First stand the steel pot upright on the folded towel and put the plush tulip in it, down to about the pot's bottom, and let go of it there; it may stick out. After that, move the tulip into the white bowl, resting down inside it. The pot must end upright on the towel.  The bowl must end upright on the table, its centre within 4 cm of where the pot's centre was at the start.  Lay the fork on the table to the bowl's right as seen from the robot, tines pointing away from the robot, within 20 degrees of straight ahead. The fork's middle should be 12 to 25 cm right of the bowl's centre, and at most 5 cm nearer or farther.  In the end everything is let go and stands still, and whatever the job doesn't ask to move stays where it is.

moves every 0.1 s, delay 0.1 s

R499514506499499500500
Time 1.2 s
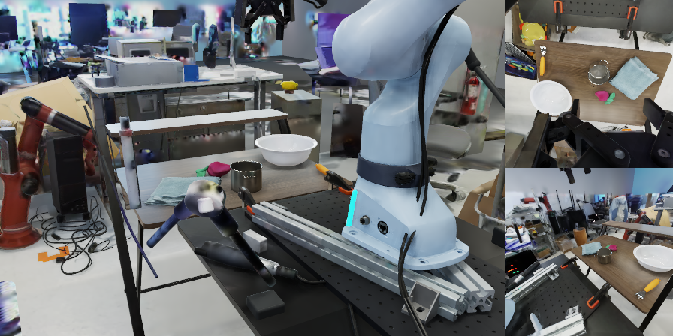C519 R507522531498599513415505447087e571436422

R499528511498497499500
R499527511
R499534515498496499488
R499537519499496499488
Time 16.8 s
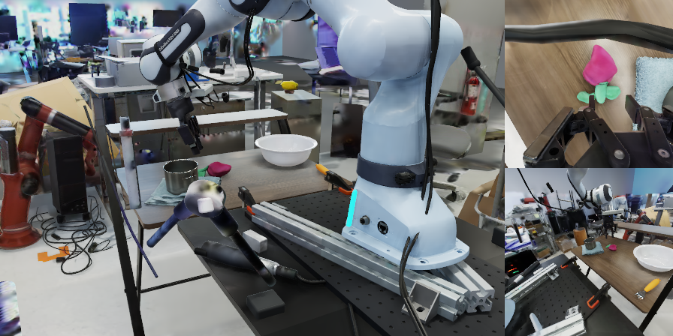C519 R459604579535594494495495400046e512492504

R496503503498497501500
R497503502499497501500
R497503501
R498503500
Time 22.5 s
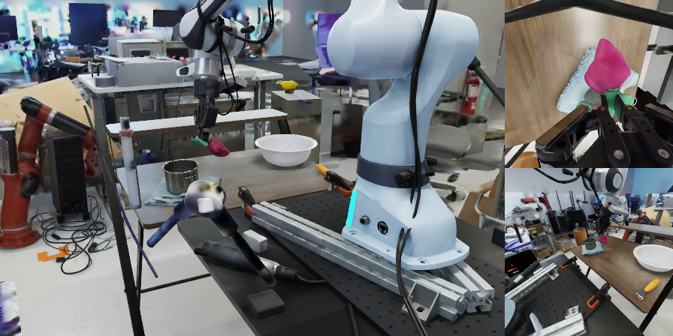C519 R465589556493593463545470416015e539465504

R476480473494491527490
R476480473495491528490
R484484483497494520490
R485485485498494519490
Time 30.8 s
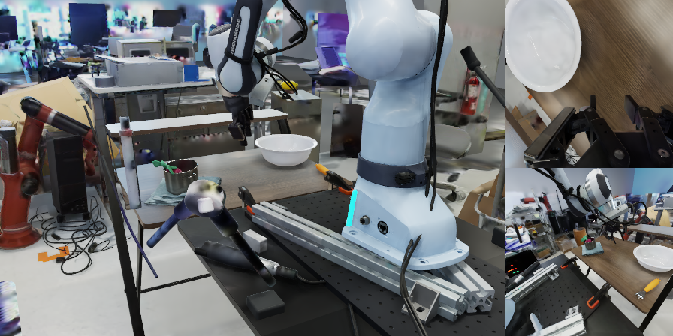C519 R497595580520592533473538412044e524456485

R525511509512512497500
R524510509511511498500
R525508510511511497500
R520508506507508498500
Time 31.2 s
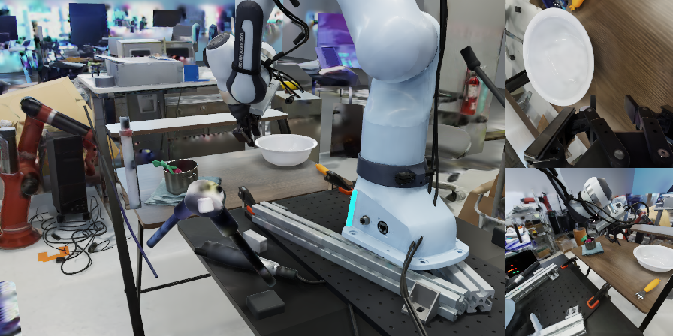C519 R503596584528586543464551422044e516459482

R518509505507507498500
R516508506506506499500
R517507507506505499500
R517508506506505499500
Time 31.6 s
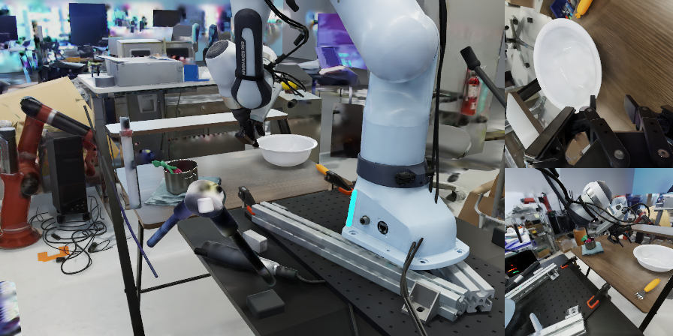C519 R506596586532582548460557429044e511463480

R516508506505505498500
R516508505505505498500
R515508505505505498500
R513507504503503499500
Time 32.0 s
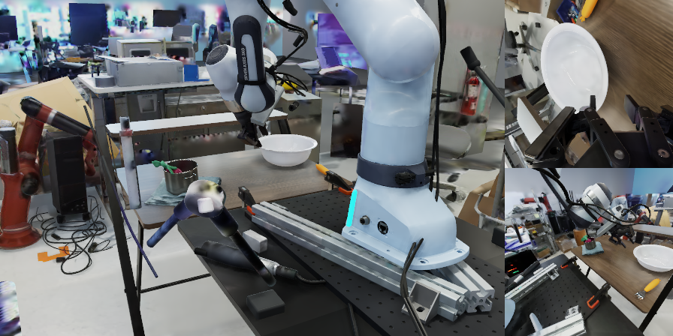C519 R508597588535579551457562434044e507466478

R511507502
R510507500
R510506500
R510505499
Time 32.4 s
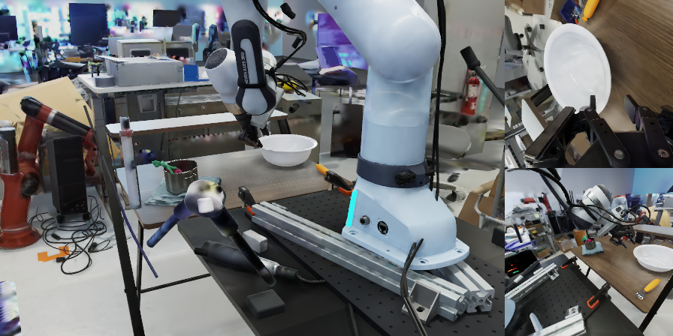C519 R509597589536577553457564437044e505468477

R509505498
R507505498
R505504498
R503502497
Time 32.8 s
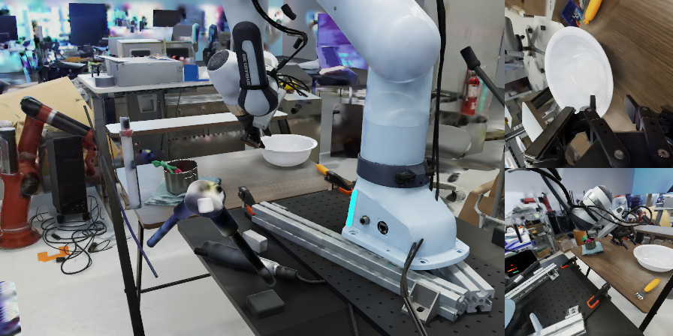C519 R511598589537577553457564437044e504468478

R500501497
R499501497
R498500497
R498500497
R499500497
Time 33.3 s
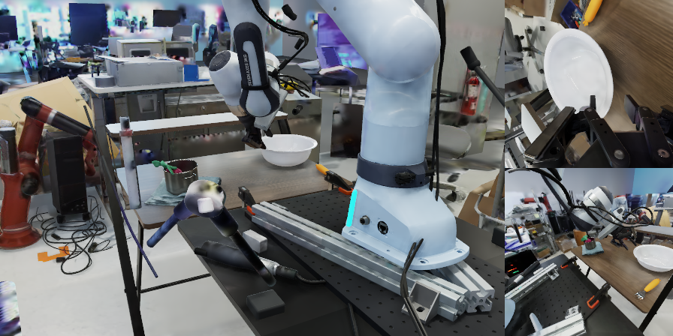C519 R512599589537577552457564437044e505468478

R499499498
R500498499
R500498499
R500498499
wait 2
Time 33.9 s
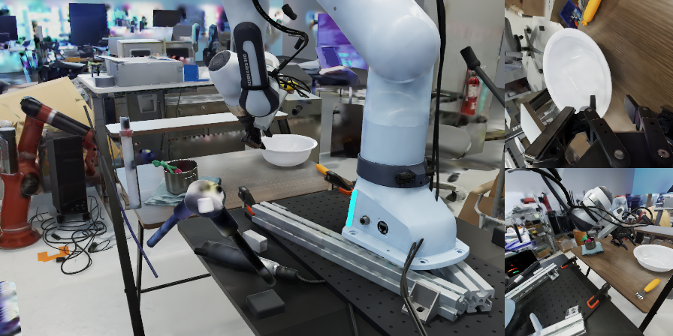C519 R511599589536577552456564436044e505468478

hold
hold
hold
hold
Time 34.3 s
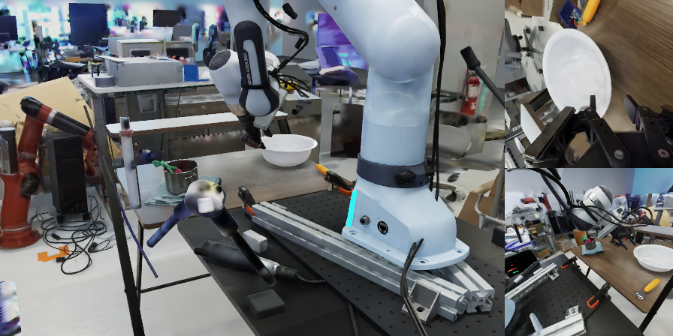C519 R511599588536578552456563436044e505468479

R504508505
R508517510
R512527517
R513534523
R509530524
R505527524
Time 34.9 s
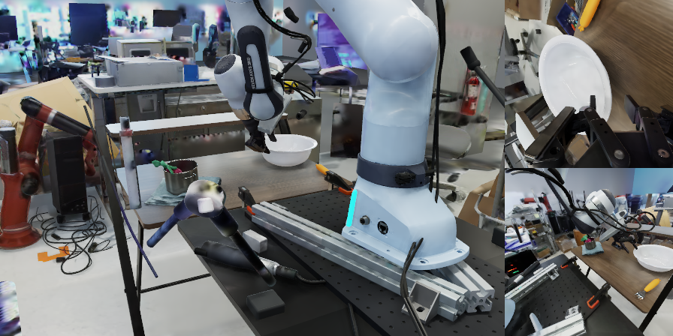C519 R515603590537579550454562436044e505470482

R502524523502498499500
R499520520502498499500
R499517517
R498513514
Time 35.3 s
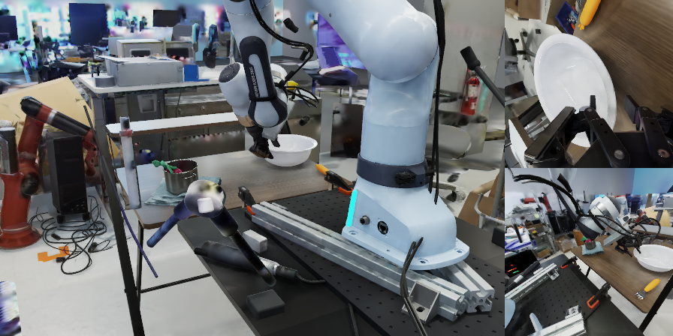C519 R518608593537578550455562436044e505475486

R497510512
R496508510
R496508509
R497507508
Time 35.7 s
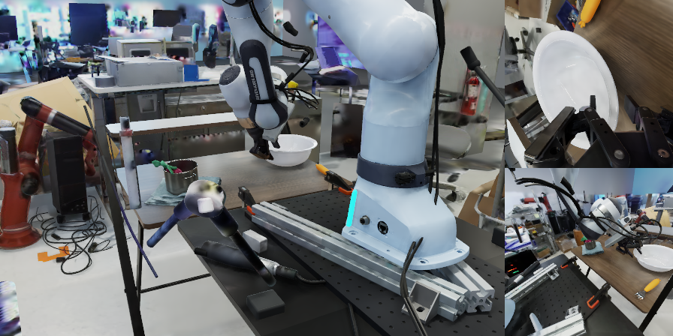C519 R518610595537578551456563436044e504477487

R498506506
R500503504501501500460
R500500502501501500460
R500498500501501500460
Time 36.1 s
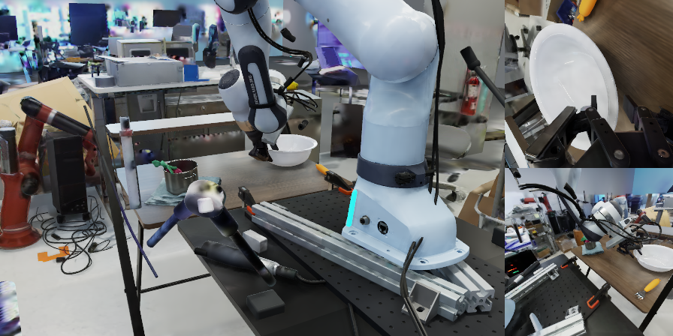C519 R517612597537577552456563436032e503480488

R501497499501501500469
R501497499500500500478
R501497499500500500487
R501496499500500500488
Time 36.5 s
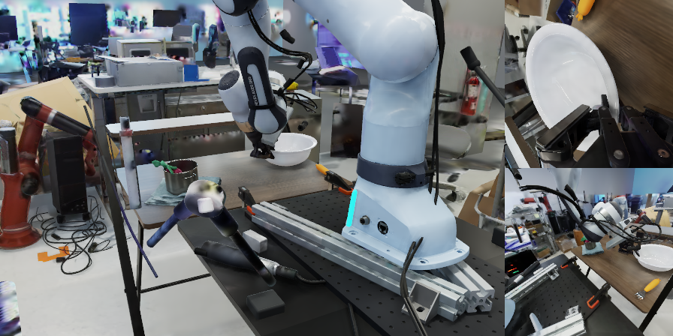C519 R517613597537577552456563436012e503481488

R501495499500500500488
R501495499500500500488
R501495499
R501495499
R500496499
R500496498
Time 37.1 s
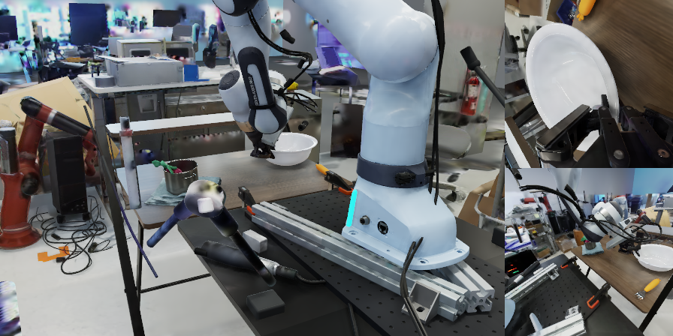C519 R517612597537577552456564437012e503481488

R497483493
R495470488
R496472489
R498478490
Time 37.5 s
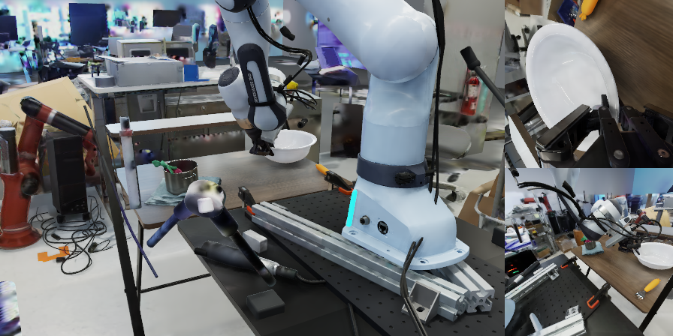C519 R516609596536577553455564437012e503479486

R502488493
R505495495499500497490
R506498498499500497490
R505499499499499497490
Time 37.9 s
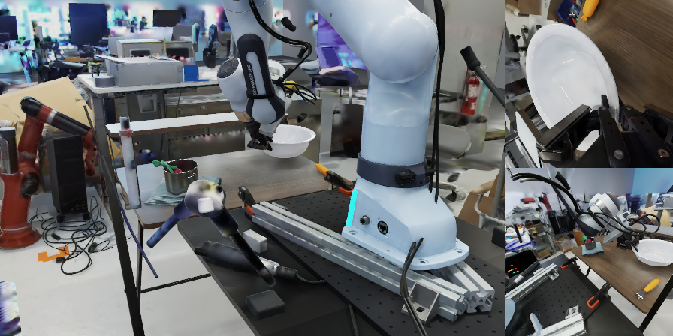C519 R515605594535578552454563437012e504474484

R502498500499499497490
R501498501
R499498501
R498499501
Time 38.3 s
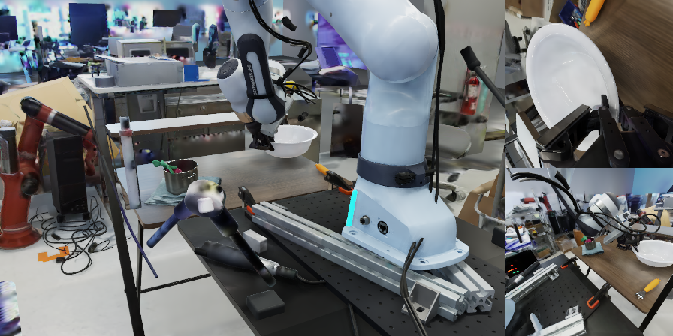C519 R516605594537577552456563437012e504474484

R498500501
R498500501
R498501501
R498501501
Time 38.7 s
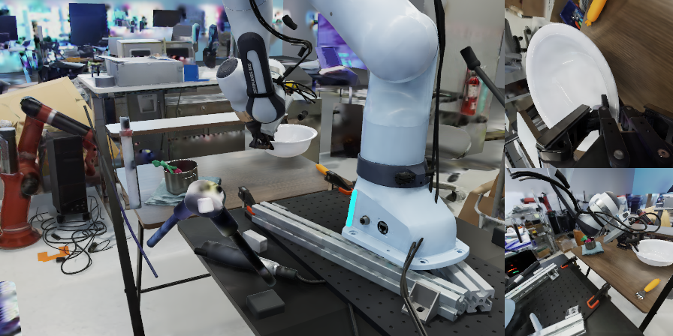C519 R516604594537577552456564436012e504474484

R499501501
R499501502
R500501502
R500501502
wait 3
